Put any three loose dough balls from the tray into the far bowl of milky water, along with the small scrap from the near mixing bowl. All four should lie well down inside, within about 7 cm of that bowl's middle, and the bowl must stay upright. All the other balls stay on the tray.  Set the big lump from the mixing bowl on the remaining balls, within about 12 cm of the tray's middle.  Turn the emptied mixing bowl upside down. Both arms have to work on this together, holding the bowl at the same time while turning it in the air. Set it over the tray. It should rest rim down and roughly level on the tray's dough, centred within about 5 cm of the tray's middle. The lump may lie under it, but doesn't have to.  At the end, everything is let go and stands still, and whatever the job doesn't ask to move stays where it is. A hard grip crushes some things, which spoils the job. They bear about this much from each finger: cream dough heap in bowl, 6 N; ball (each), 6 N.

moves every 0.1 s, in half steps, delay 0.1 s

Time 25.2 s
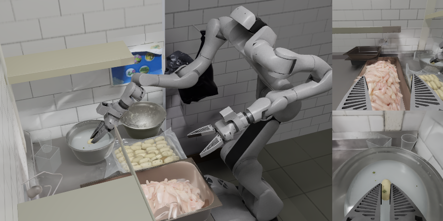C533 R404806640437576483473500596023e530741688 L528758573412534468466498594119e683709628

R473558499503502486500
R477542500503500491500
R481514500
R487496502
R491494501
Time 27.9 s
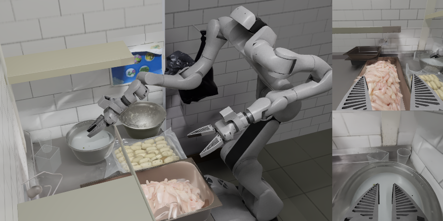C533 R404790640424563481476501597035e540747692 L528758573412534468466498594119e683709628

R614470573496498522500
R615494587498498510500
R615508595499498504500
R607518603499500496500
R606524600499500491500
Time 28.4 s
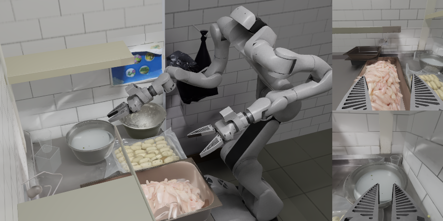C533 R429781659416550478474500597035e569758714 L528758573412534468466498594119e683709628

R595524590502500488500
R588524581503498486500
R572518565502498488500
R564516553502498488500
R539512527501498492500
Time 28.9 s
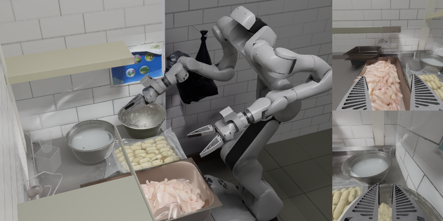C533 R447784679420556478474501597035e586757727 L528758573412534468466498594119e683709628

R517508511
R508506503
R508506503
R508506503
R506504502
R504502501
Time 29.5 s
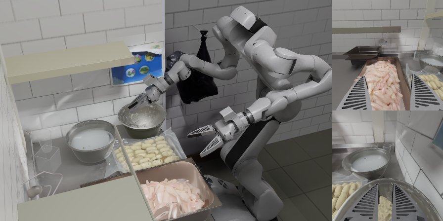C533 R451785681422558477474502596035e588756728 L528758573412534468466498594119e683709628

R502502501
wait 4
R495530496508500501500
R489560490515502501500
R485576488521502501500
R481576489523500500500
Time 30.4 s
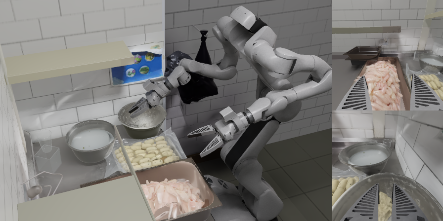C533 R451794680422560482474495596035e588756729 L528758573412534468466498594119e683709628

R482564491520498499500
R482550496517500500500
R486534497513500500500
R489522496508500501500
R492516499504500499500
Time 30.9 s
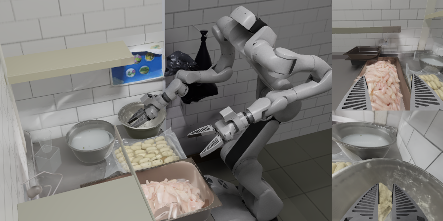C533 R449809678424564490473482595035e584757728 L528758573412534468466498594119e683709628

R496518501
R499520502501498498500
R503522503501498496500
R506524506500496494500
R507526509498496493500
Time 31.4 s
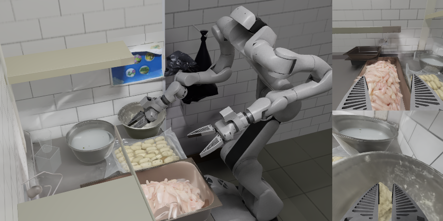C533 R449814679426566490471482594035e583757728 L528758573412534468466498594119e683709628

R513526511499494491500
R517526512499494491500
R516518514502494494500
R516512514501494496500
R514492514500496500500
